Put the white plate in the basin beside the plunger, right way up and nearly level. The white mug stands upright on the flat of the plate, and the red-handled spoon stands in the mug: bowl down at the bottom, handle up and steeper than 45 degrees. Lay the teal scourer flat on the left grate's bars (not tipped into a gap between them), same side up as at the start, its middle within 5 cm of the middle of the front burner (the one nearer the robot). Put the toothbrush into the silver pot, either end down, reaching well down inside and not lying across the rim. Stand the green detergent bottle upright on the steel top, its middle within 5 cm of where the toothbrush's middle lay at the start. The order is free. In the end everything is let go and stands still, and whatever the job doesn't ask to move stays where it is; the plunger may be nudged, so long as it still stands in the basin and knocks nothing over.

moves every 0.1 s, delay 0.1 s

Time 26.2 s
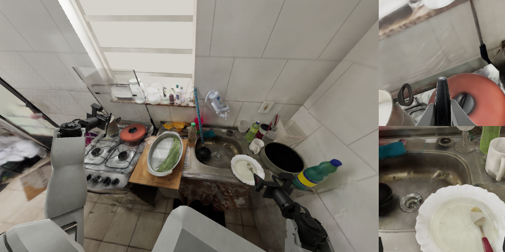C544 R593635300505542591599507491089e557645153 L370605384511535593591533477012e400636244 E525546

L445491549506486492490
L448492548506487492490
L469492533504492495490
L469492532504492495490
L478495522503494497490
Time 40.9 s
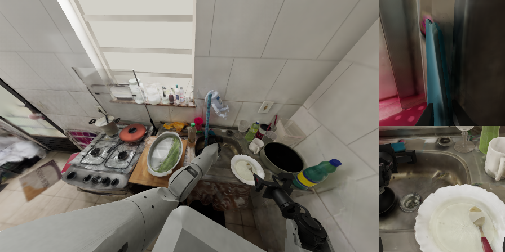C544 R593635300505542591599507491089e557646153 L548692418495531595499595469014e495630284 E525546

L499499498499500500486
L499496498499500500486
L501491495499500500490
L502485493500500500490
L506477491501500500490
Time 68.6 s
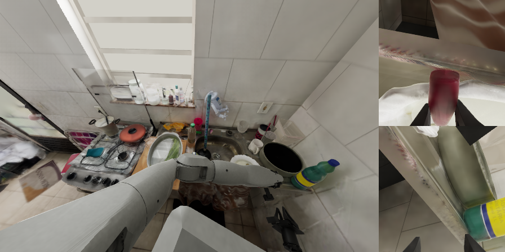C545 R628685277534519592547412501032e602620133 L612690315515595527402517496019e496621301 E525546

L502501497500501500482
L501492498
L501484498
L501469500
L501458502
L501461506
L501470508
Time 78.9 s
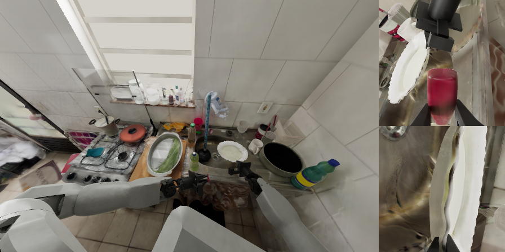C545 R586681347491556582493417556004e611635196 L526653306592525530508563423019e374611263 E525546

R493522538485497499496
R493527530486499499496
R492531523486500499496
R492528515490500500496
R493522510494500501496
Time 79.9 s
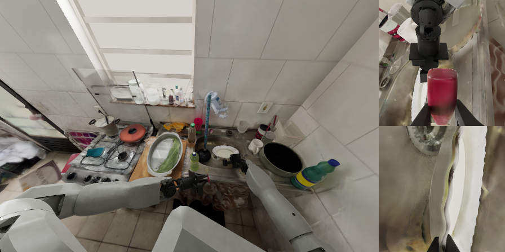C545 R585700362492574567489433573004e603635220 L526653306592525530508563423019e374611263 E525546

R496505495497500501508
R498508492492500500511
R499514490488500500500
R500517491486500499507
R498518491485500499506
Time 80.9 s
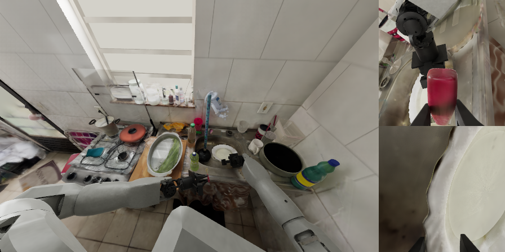C544 R585708358496592539486461591027e600632232 L526653306592525530508563423019e374611263 E525546

R496516492484500499500
R496517491485500499500
R494518489486500499500
R494515489490500500500
R494512489493500501500
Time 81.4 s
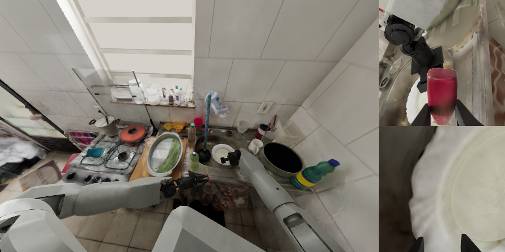C544 R585711359498597523486477596027e596630241 L526653306592525530508563423019e374611263 E525546

R496510489495500501500
R498510489495500501500
R498510489496500501500
R497511489496500501500
R497508492497500500500
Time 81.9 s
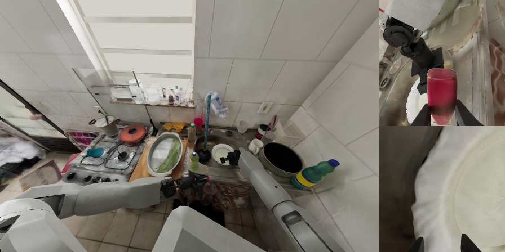C544 R585711358498598522486478596027e596629242 L526653306592525530508563423019e374611263 E525546

R498506494
R498503498
R499502499
hold
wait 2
R500495498500500500511
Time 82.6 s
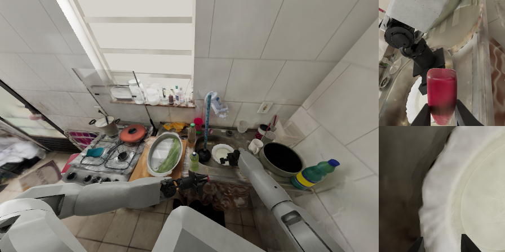C544 R584712357498598520486480597027e596629242 L526653306592525530508563423019e374611263 E525546

R501489497500500500511
R501481498501500500510
R505479496501501500505
R507463494
R507449492501502501500
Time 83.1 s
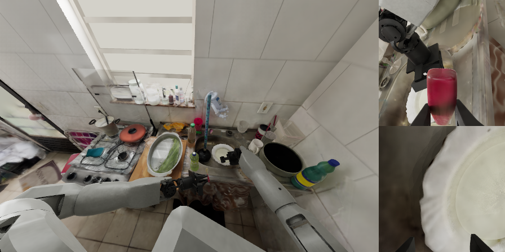C544 R583703355497598519486480597041e600629238 L526653306592525530508563423019e374611263 E525546

R514443494506511507500
R522447495510519513500
R529459494512524516500
R527475490512525517500
R522486487511525518500
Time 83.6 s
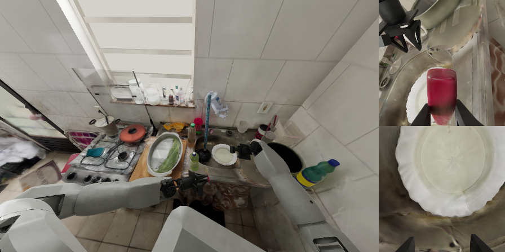C544 R592675356486591538518465592041e608630228 L526653306592525530508563423019e374611263 E525546

R519486488511525518500
R520484491511526517500
R522484494511526517500
R521490495510526517500
R519495495510527517500
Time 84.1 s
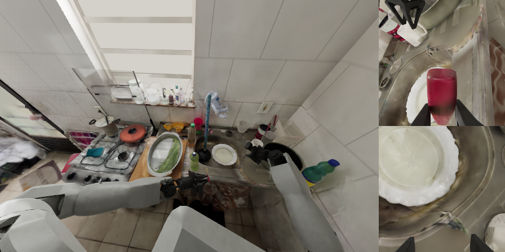C544 R608664353485574566571462559041e600639211 L526653306592525530508563423019e374611263 E525546

R520498495509527517500
R519500495509527517500
R522500496506528517500
R524500496504529517500
R524501497501528516500
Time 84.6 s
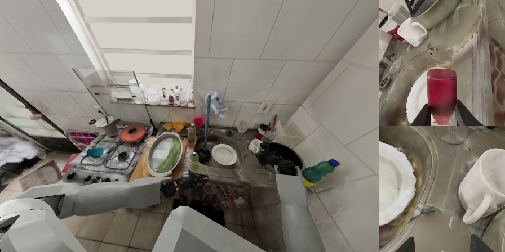C544 R623663350503562578598482510041e581647209 L526653306592525530508563423019e374611263 E525546

R524501498500528516500
R517498501500520512500e462501528
R510497502500513508500e472499524
R502499503500506504500
hold
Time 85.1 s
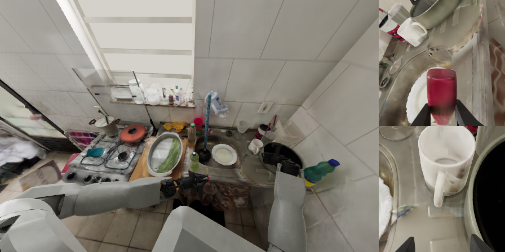C544 R631663349516564575598499480041e565649218 L526653306592525530508563423019e374611263 E525546

hold
R503501499
R503501499
R503501499
R502501499
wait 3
R502506505499501501494
R502512510497502501494
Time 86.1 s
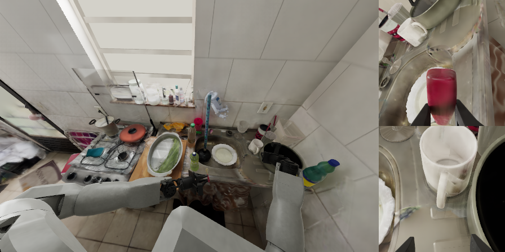C544 R632664349517565574598500478039e564648221 L526653306592525530508563423019e374611263 E525546

R503521521494503502491
R501527529492503503495
R500527533493503503493
R500523532494503502500
R499519525496502502500
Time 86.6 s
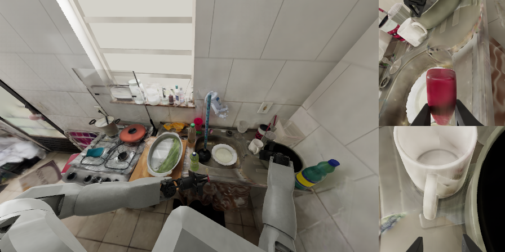C544 R635676360520574564596499472026e566643232 L526653306592525530508563423019e374611263 E525546

R499516519497501502500
R501514515
R502515515
R500515513
R499513512
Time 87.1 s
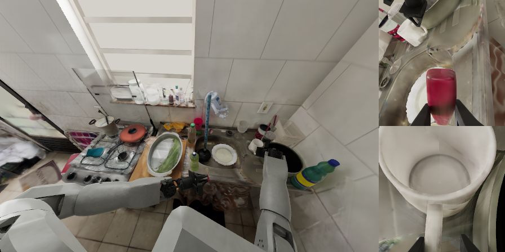C544 R637683366520576561596499470026e567639241 L526653306592525530508563423019e374611263 E525546

R497507508501500500474e505499503
R497501505501500500474e504501499
R498500502500499500487
R501500500500500500490
R501499500501500500489
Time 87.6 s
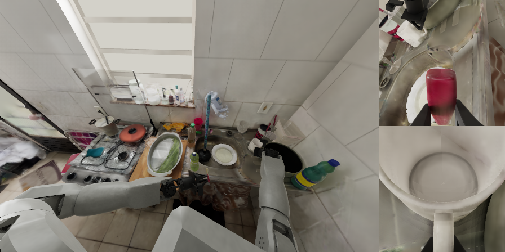C544 R636686369519577561596500471011e568638242 L526653306592525530508563423019e374611263 E525546

R500499501501500500489
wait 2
R499493497
R498486493
R498481492
R499478494
R499484498
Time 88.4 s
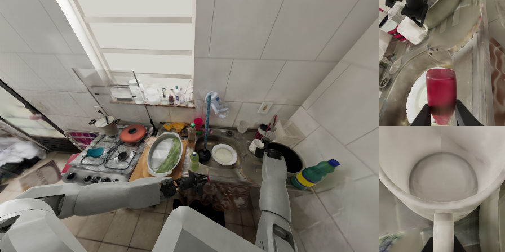C544 R635682364519578560595500470011e568640240 L526653306592525530508563423019e374611263 E525546

R500491502
R499496503
R499497502
R500497502
R500496503
R500496503
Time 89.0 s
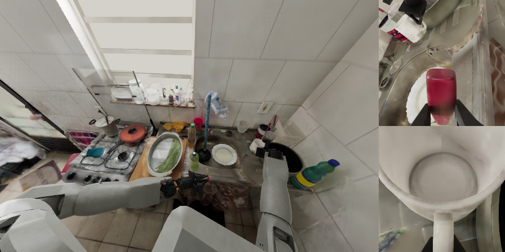C544 R635681364519577560595500470011e567641238 L526653306592525530508563423019e374611263 E525546

R501496503
R501497502
R501498502
R500500501
hold
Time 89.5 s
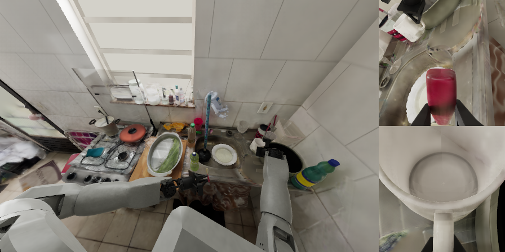C544 R635679365519577561595500470011e567641239 L526653306592525530508563423019e374611263 E525546

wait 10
R492498501
R483495502
R465493503500495500490
R448494505500489501490
R434499503500481502490
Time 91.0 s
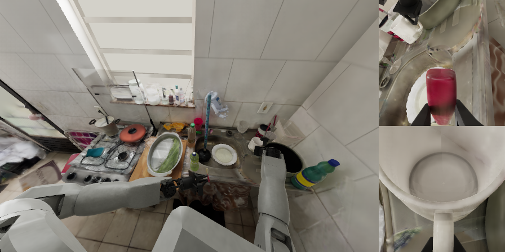C544 R623676367515576563597499477011e566642236 L526653306592525530508563423019e374611263 E525546

R434503498499477501490
R439506495499476499490
R444506495500476498490
R455516497500481499490
R464526498500485500490
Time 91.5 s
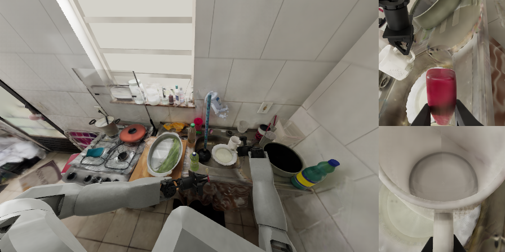C544 R589678367487576563598500520011e569645228 L526653306592525530508563423019e374611263 E525546

R482540499500493500490
R491548498499496500490
R498552497
R498551498
R496539500
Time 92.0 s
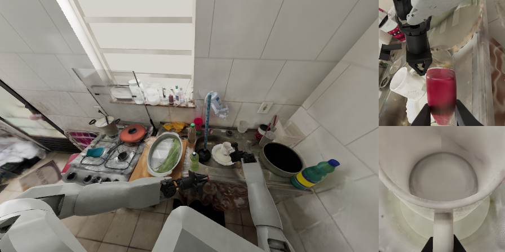C544 R585700366483577562596498528011e569645228 L526653306592525530508563423019e374611263 E525546

R496528501
R498516504
R499510504
R499508504
R498509503
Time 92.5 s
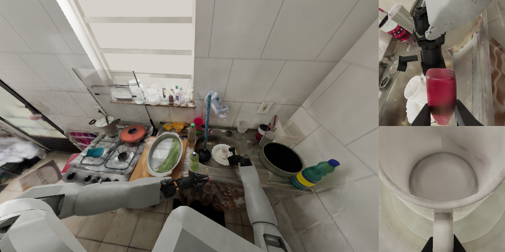C544 R584710366483577561596499528011e567645230 L526653306592525530508563423019e374611263 E525546

R498506502
R499501502e503500501
R499499502
hold
hold
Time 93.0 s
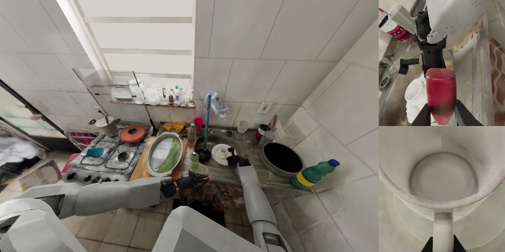C544 R583712367482577562596499529011e567644230 L526653306592525530508563423019e374611263 E525546

R502501500
hold
hold
hold
R500501500500500500525
R500501500500500500525
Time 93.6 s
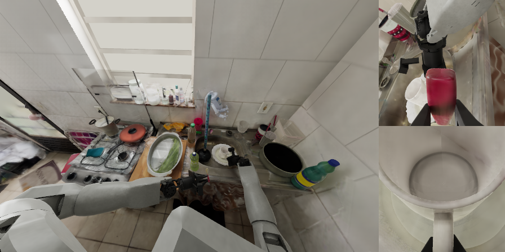C544 R583711367482577562596500528014e568644230 L526653306592525530508563423019e374611263 E525546

R500493498500500500521
R501489494
R503472489
R505459485
R507450487 L504501503496497498490
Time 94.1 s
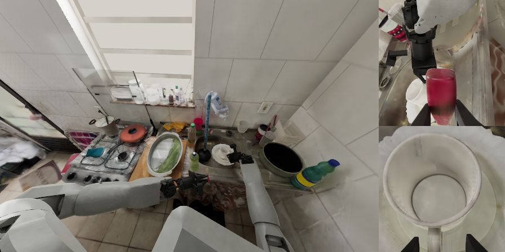C544 R584696367482575564596499528034e570645228 L526653306592525530508563423019e375612262 E525546

R510446491 L508501506492495496490
R514444493501500500500 L518502514484489491490
R519444493502500501500 L523502518479485489490
R514468495 L518502514485489491490
R525477484506501503512 L519501511485490491490
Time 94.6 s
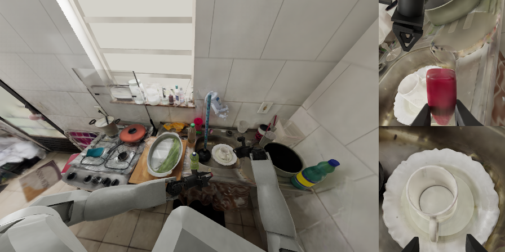C544 R589671364481574565596500528034e576645223 L532653311590522538526544414019e381620258 E525546

R517493483504500503512 L513502509488492494490
R523492472506500505508 L517501514485489492490
R516500480503500503500e499506482 L515501510488492494490
R522494474507500505511 L518502513487489494490
R512502481504500504510 L517503513489490495490
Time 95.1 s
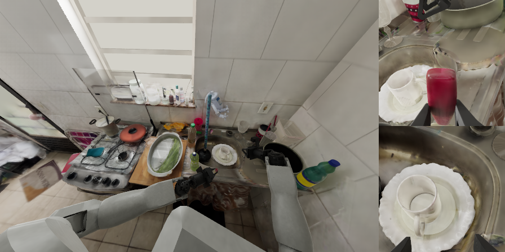C544 R601661357477563574596503528050e580646215 L540652317585522548545518412019e394633250 E525546

R520495475507500506506 L519504517487488494490
R514501482504500503500 L520503513488489495490
R513505482503501503500 L522503516488488497490
R503507490 L522505515489488499490
R504504490501499503500 L523504519490487499490e552524484
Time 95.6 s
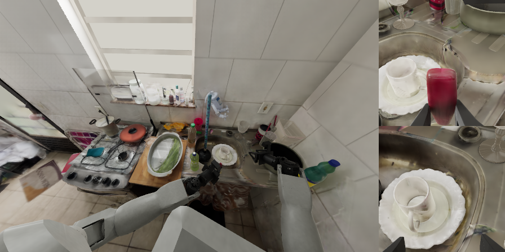C544 R609658349474555580596506527055e580648209 L549655325574529560563499422019e411643243 E525546

R503503493 L524503516490488498490
R502505495 L523505515490488499490
R500506497 L522504512491490499490
R499506497 L513501508495494499490
R499506497 L506500503
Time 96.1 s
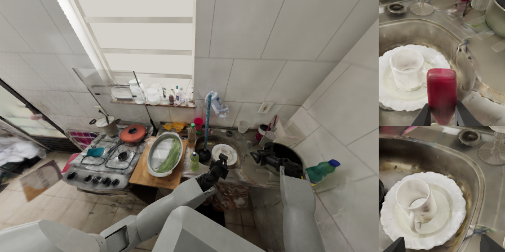C544 R610656349472553580596508528055e581648208 L558656332563537568576488436019e430650238 E525546

R499506498 L500503500
R499505498 L499503500
R500503499 L499503499
L499503499
L500503500
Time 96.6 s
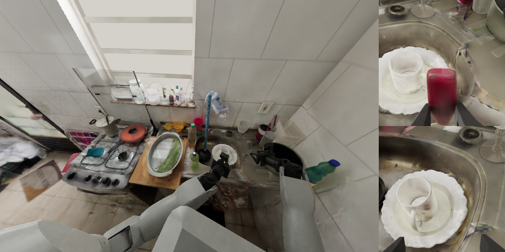C544 R609657348472553580596508528055e580648207 L558655332563537568576488436019e435651239 E525546

L500502500
hold
L504500509502498499490
L507500519504496499490
L516498541509492497490
L526492558513489495490
L529495564512489496490
L529498561510490498490
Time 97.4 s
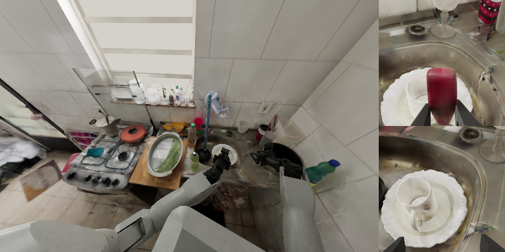C544 R609657348472553580596508528055e580648207 L565657352554525580584493446019e446652246 E525546

L526506557507491500490
L525513554505492501490e551495527
L520523539504495500490e540496518
L515531524502497500490
L509539508
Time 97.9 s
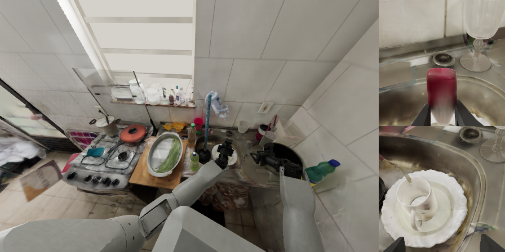C544 R609657348472553580596508528055e580648207 L574664376543517589590497457019e465650257 E525546

L505545501
L503539498
L503533499
L505525498
L506520499
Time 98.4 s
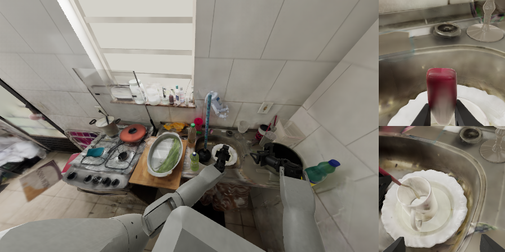C544 R609657348472553580596508528055e580648207 L572684376542520589591499458019e469650259 E525546

L505517499
L504516499
L504510499
L505503498
L504499498
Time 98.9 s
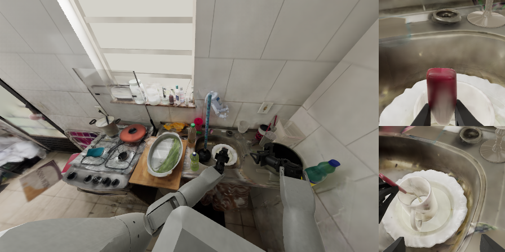C544 R609657348472553580596508528055e580648207 L573691376542519589591499458019e471649259 E525546

L504498499
L504499499
L503499499
L502500499
hold
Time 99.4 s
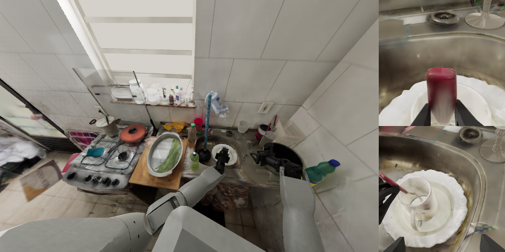C544 R609657348472553580596508528055e580648207 L574691376542519589590499457019e472649259 E525546

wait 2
L501501500500500500527
L500501500500500500527
L497496493500500500528
L493491486500500500509
L490484480500500500508
